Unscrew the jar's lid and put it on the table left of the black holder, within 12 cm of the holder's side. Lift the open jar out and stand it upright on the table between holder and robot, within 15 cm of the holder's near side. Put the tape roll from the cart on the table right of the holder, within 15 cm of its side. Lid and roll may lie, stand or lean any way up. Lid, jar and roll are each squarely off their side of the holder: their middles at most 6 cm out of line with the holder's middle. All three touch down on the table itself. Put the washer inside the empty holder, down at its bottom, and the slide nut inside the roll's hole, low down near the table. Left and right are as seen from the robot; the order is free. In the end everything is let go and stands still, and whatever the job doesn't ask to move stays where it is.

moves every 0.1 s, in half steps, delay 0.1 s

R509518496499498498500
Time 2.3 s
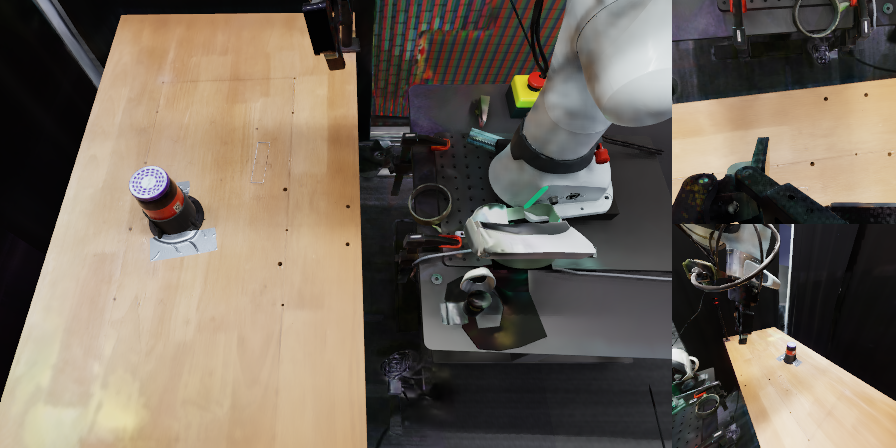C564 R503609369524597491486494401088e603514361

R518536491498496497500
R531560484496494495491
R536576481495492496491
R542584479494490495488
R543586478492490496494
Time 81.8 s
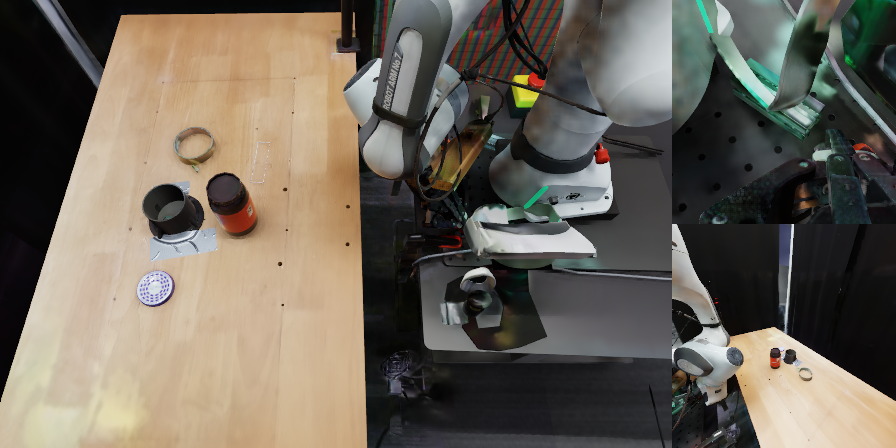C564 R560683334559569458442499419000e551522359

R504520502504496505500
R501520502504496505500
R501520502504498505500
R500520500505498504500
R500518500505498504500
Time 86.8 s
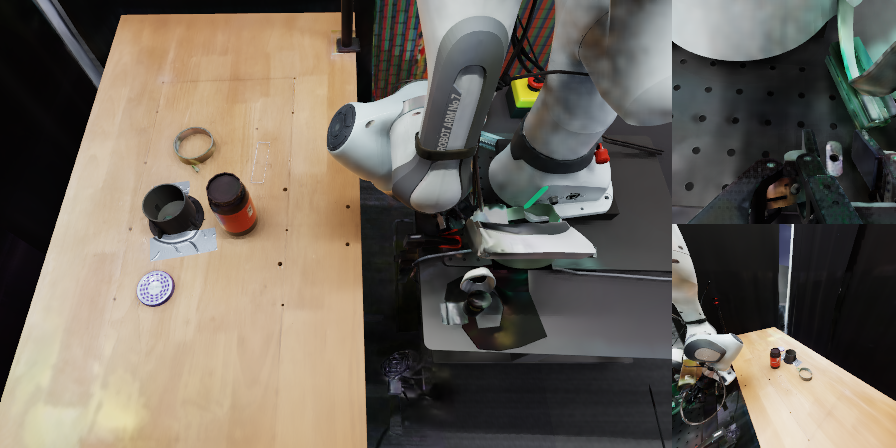C564 R561684343569572498500498400032e552522354

R502492509505500496500
R501492504
R500494503
R500496503
hold
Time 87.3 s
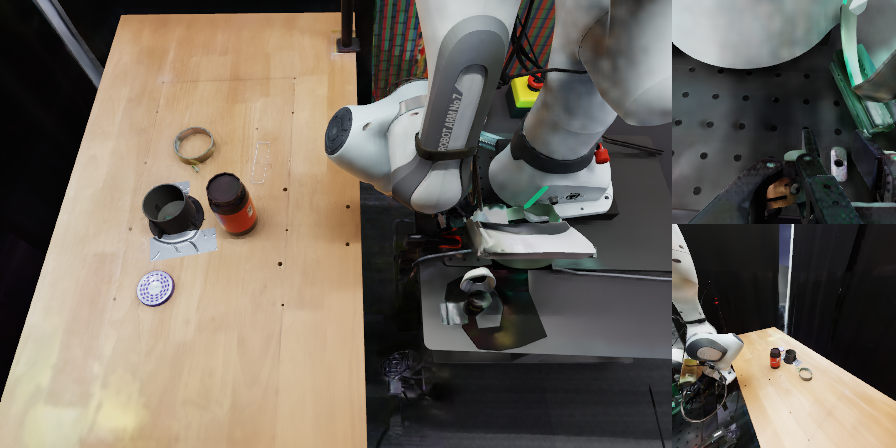C564 R561683344571571500500500400032e552522354

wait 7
R499504496
R500508493
R498512491
R500516490
R498520491
R498522491
R498524491
R498526491
R497526490
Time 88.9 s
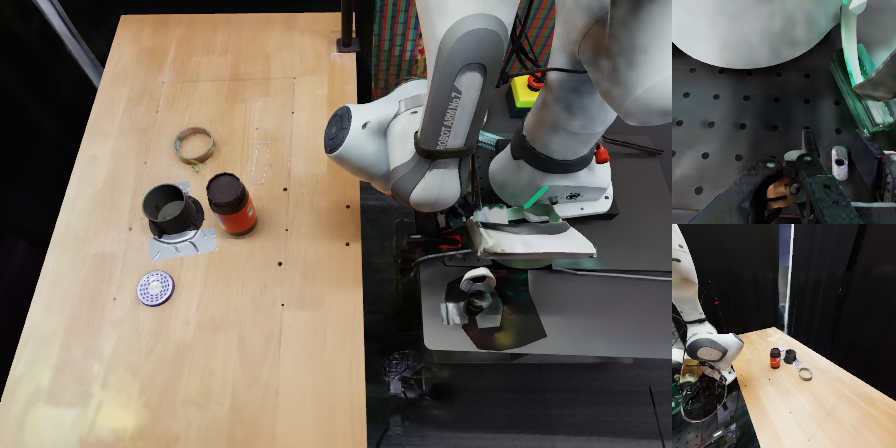C564 R561683344571571500500500400031e552522354

R497528490
R497528490
R497526490
R497524490
R497524490
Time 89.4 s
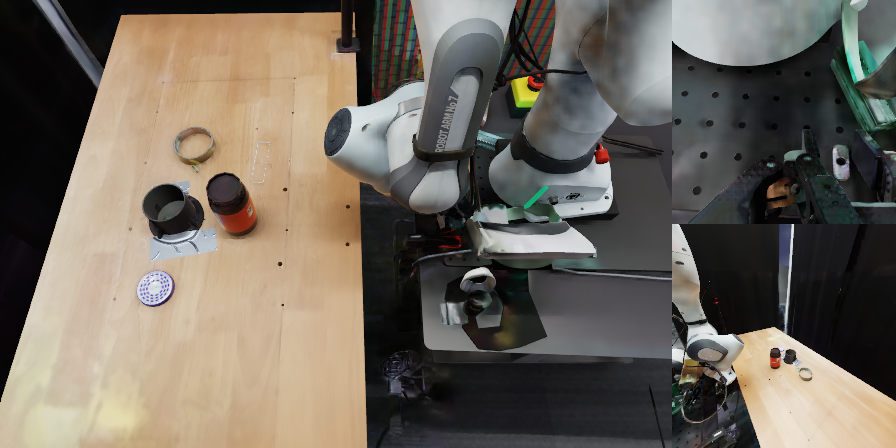C564 R561684344571570500500500400031e550523354

R496522491
R498518491
R501514492
R500508493
R501502494
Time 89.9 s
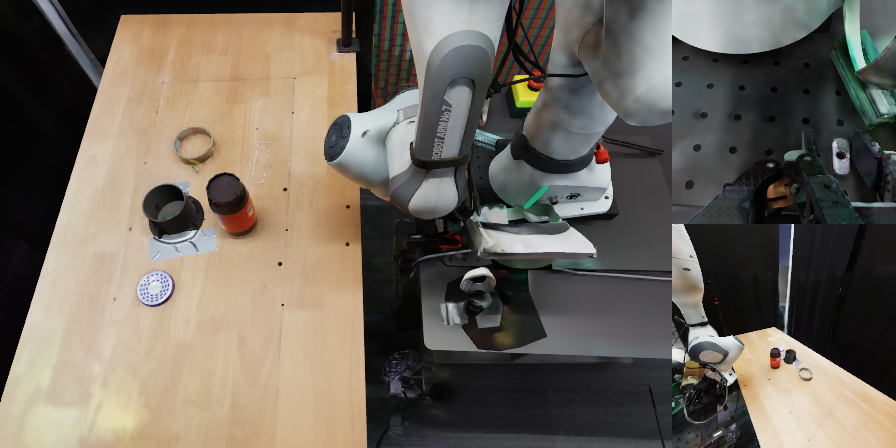C564 R561686343571571500500500400031e548525353

R499498496
R499496498
hold
hold
hold
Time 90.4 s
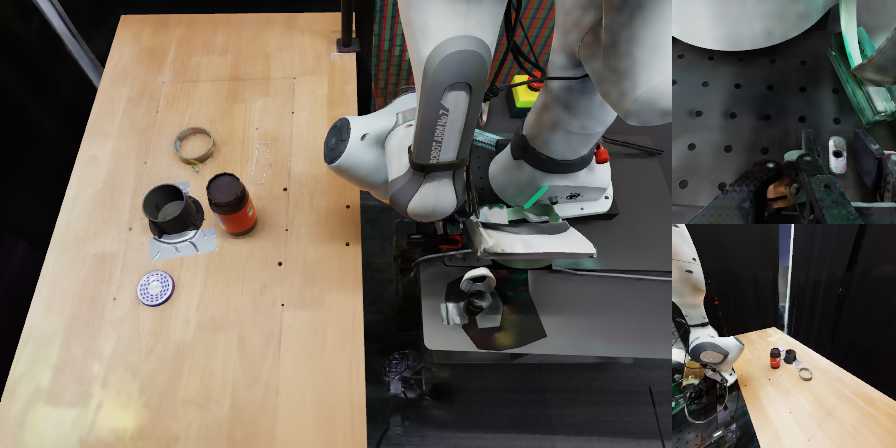C564 R561687343571571500500500400031e547525353

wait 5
R500496500500500500469
R501496502500500500469
R501496502500500500473
R501498502500500500483
R502498503500500500489
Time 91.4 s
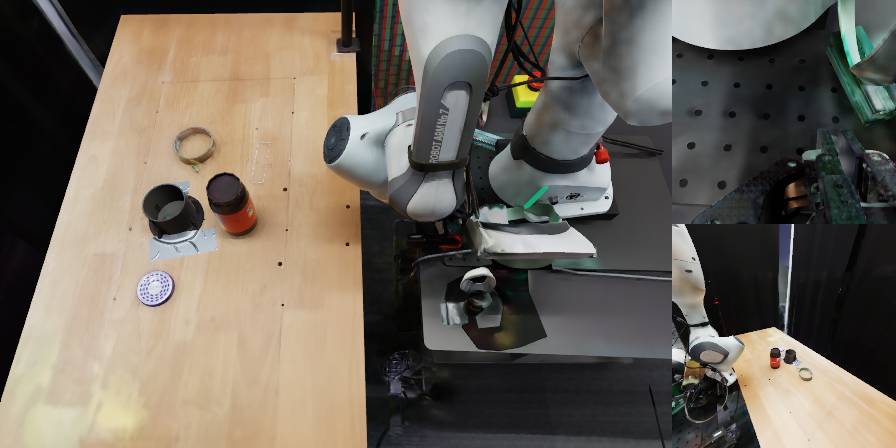C564 R560687343571571500500500400012e547525353

R502498503500500500489
R501486502500500500489
R500474503
R487456502
R476444501
R470446503
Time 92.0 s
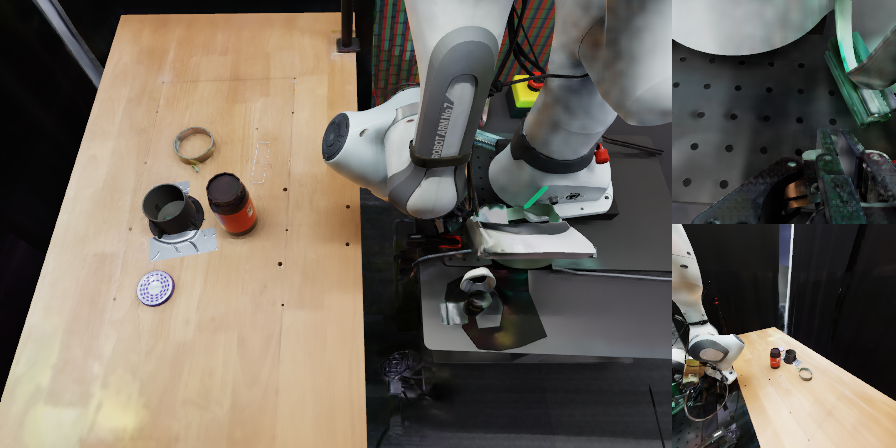C564 R560684342571571500500500400012e550523353

R468452504
R478468507
R486482508
R493492510
R496496511
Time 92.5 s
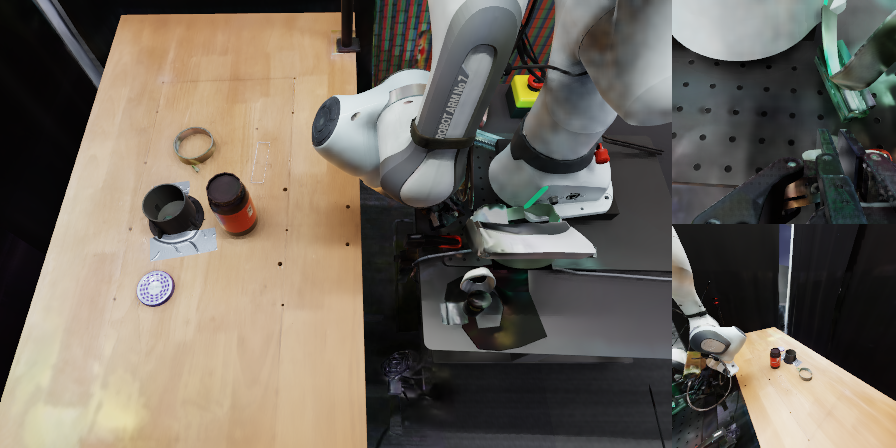C564 R556677342570572499500499400012e558520354

R496498511
R494498509
R495500506
R495500504
hold
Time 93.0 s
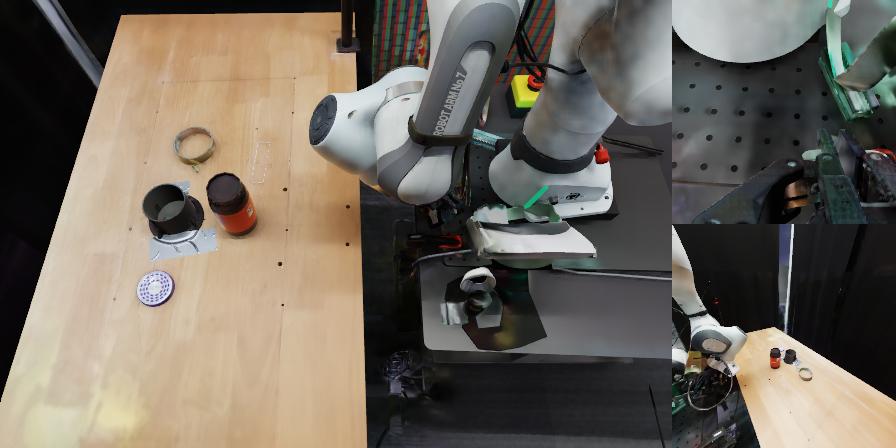C564 R556677343570571499500499400012e558519355

hold
hold
R502504499
R502504499
hold
